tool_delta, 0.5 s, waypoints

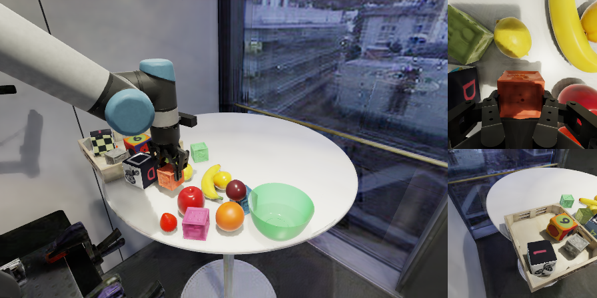R -154 380 554, -1 100 0, 85 1 -53, 45. Camera 452, 0 48 88, 100 0 0

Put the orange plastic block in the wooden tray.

R502501446500500500460
